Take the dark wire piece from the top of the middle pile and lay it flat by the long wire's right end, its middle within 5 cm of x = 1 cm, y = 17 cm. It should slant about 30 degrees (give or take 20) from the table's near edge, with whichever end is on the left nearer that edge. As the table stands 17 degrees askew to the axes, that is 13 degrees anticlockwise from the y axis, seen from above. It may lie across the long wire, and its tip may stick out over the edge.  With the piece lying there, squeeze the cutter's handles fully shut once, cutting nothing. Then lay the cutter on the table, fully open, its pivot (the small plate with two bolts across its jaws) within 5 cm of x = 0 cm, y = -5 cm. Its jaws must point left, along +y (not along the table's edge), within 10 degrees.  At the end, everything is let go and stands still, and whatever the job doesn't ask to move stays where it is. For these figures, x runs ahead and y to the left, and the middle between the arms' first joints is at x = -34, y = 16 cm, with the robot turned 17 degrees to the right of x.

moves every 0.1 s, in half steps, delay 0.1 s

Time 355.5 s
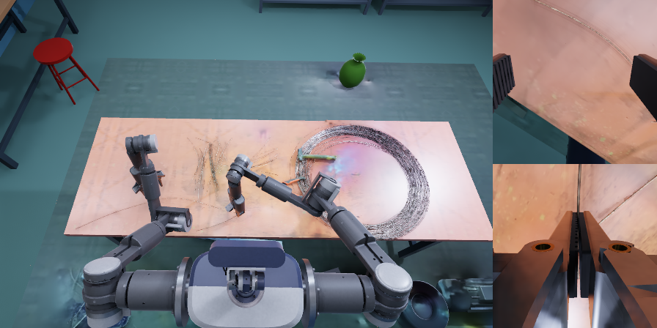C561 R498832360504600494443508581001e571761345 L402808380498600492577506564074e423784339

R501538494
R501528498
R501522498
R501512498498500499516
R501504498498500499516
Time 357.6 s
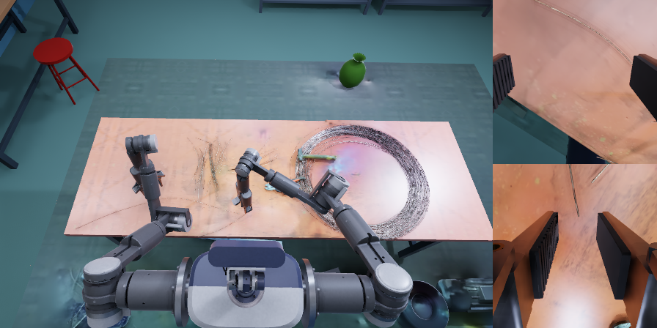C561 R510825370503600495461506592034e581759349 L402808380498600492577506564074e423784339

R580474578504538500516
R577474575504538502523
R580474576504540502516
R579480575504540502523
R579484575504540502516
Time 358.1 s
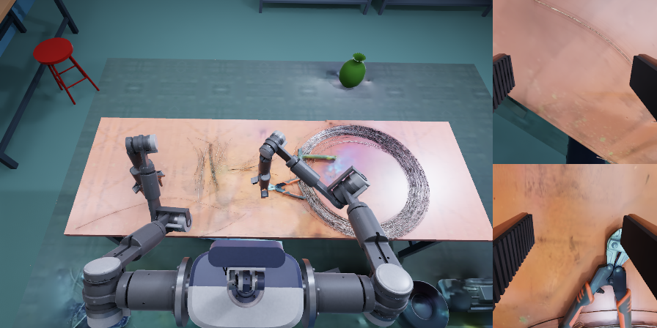C561 R529819389501600498496502600064e595757353 L402808380498600492577506564074e423784339

R565506561502522501511
R551528548
R535528530
R523522517
R512510507
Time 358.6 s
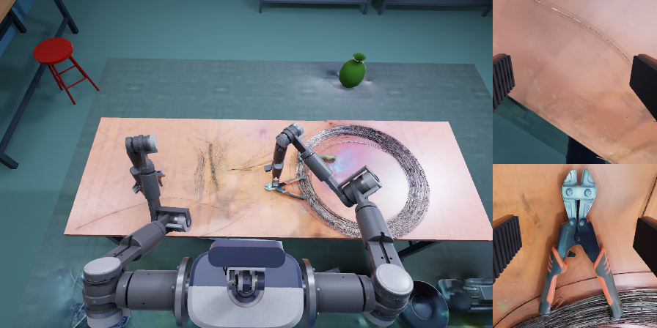C561 R541822401500600499506501600073e603756354 L402808380498600492577506564074e423784339

R504504502
hold
hold
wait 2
R510520498
R520540498
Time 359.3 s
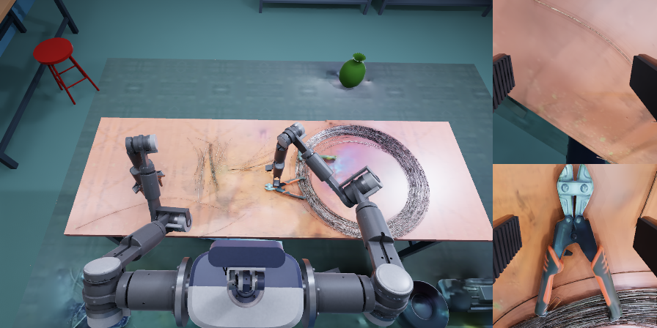C561 R542824401500600499507501600073e605757353 L402808380498600492577506564074e423784339

R532558496501500498500
R535566495
R527562494
R518552495
R514540497
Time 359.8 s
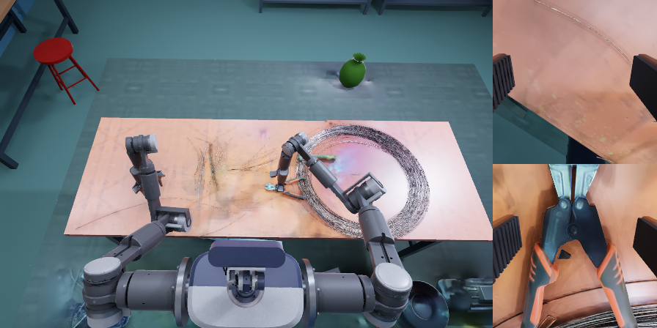C561 R548838401500600500506500600073e610764350 L402808380498600492577506564074e423784339

R514530497
R519518497
R520508498
R513502499500498500491
R504500500500498500491
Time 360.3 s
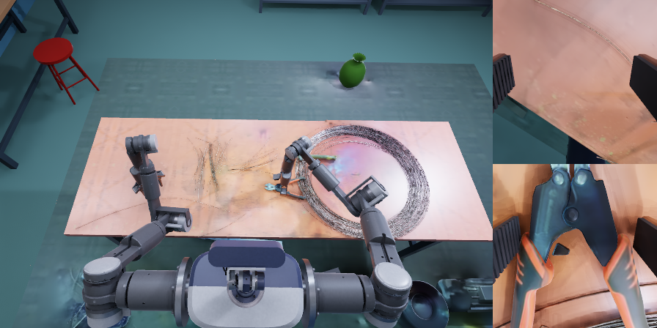C561 R552843400501600500506500600072e612766348 L402808380498600492577506564074e423784339

R500498500500500500486
R500496500500500500489
R500494500500500500483
R499494502500498500487
R502494501500498500483
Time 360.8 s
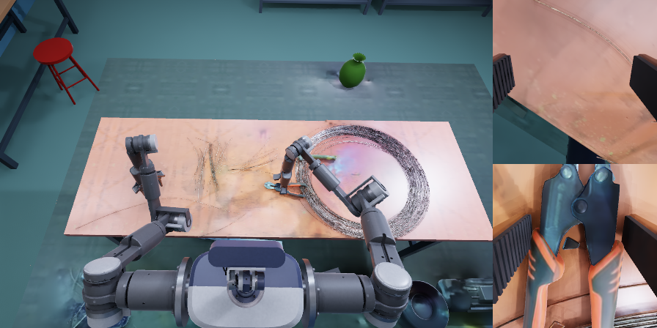C561 R552841400500600499506501600055e613766348 L402808380498600492577506564074e423784339

R502494501500500500488
R500494500500500500460
R499494502500500500460
R502490501500500500460
R502482501
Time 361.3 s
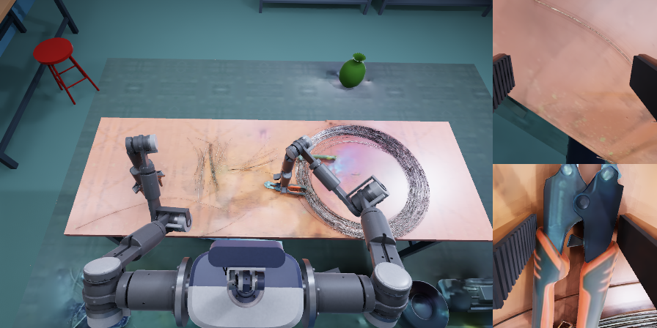C561 R552841400501600499506501600054e613765349 L402808380498600492577506564074e423784339

R499474502
R499468502
R499468502
R499474502
R498486504
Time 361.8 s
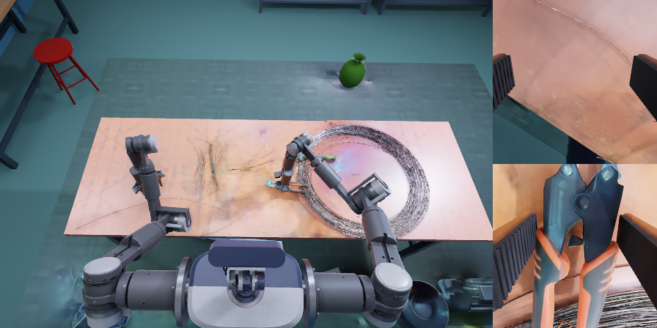C561 R553834400501600499505501600054e613763350 L402808380498600492577506564074e423784339

R499494502
R500498500
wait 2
R495498481500490500490
R491498459500480500490
R486500433501468498490
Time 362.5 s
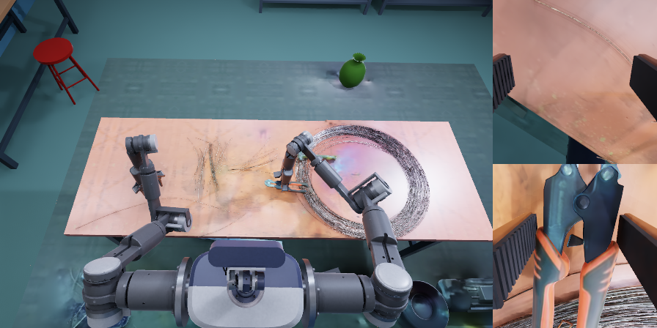C561 R551832397500600500499500600054e615763350 L402808380498600492577506564074e423784339

R482502411501458498490
R478500405500454500490
R480500404500454500490
R485516424500464500490
R488530442500474500490
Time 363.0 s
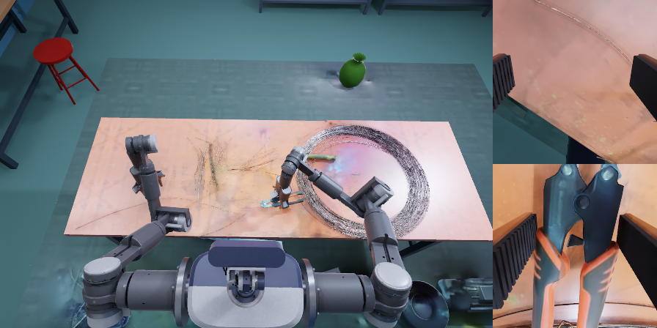C561 R546832373501600500460500592054e618767347 L402808380498600492577506564074e423784339

R494536469498486499490
R500538491
R502530496
R502522496
R501512498500500500514
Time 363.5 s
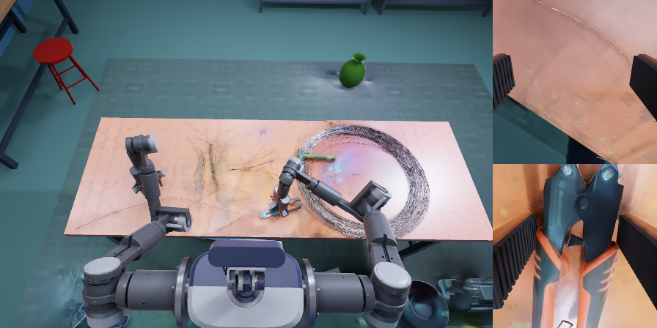C561 R545841369501600499454501589054e619771344 L402808380498600492577506564074e423784339

R501504498
R500504500500500500508
R500506500
R501506498500500500505
R501506498500500500505
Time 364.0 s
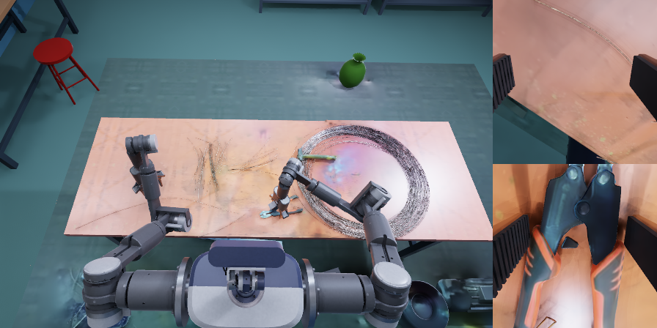C561 R545842369501600499455501589064e619771344 L402808380498600492577506564074e423784339

R501506498500500500511
R501504498500500500509
R500502500500500500507
hold
hold
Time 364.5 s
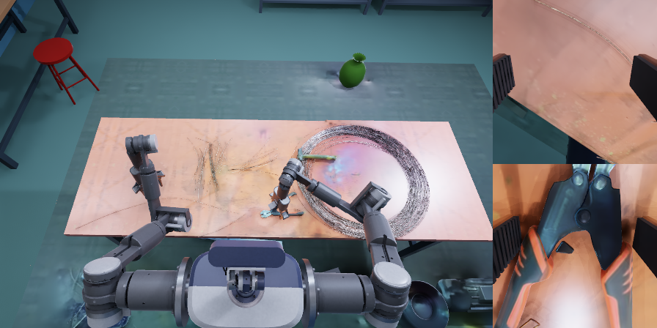C561 R545842369501600500455501589072e619772344 L402808380498600492577506564074e423784339

hold
R490496493
R481490488500498500500
R479456489
R477426492
R463412495
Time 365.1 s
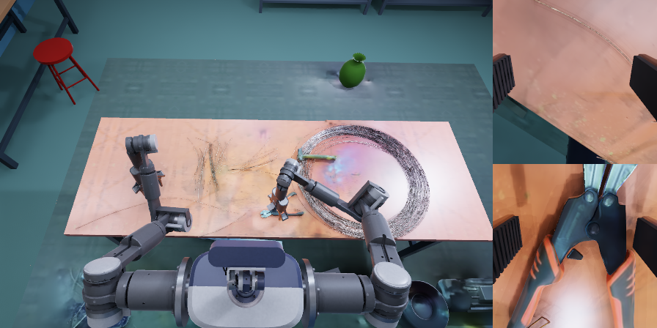C561 R542835366502600499454502589072e615769346 L402808380498600492577506564074e423784339

R449406493
R446414494
R452428495
R467452496
R477468497
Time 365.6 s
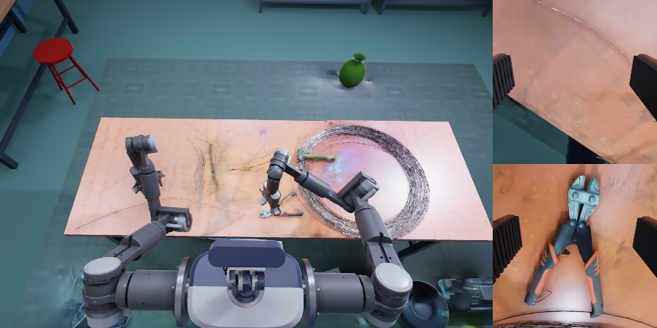C561 R531816365501600500454501589072e604762351 L402808380498600492577506564074e423784339

R490484498
R496494500
hold
hold
hold
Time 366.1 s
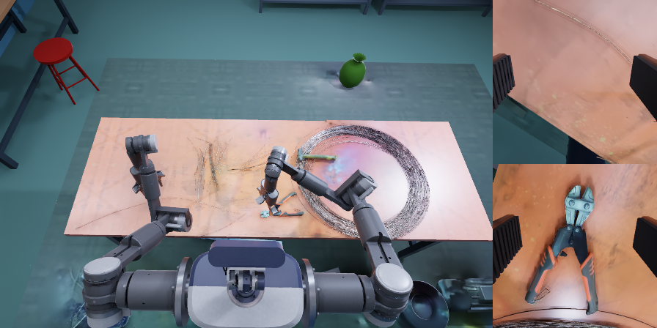C561 R530814364501600500454501589072e602760352 L402808380498600492577506564074e423784339

hold
hold
hold
hold
hold
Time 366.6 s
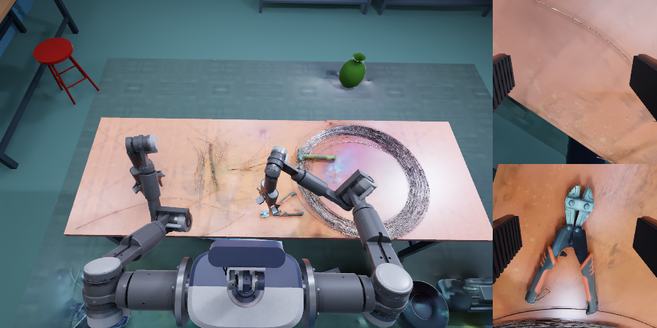C561 R530814364501600500454501589072e602760352 L402808380498600492577506564074e423784339

hold
hold
hold
hold
hold
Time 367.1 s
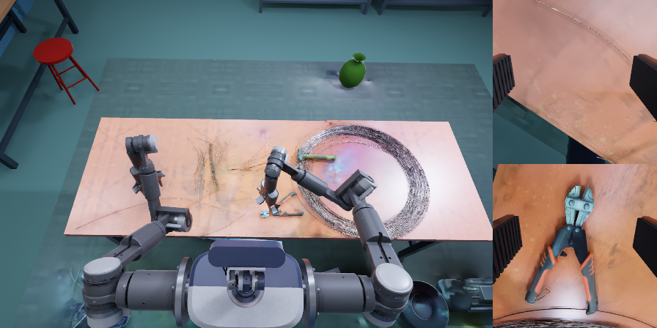C561 R530814364501600500454501589072e602760352 L402808380498600492577506564074e423784339

done
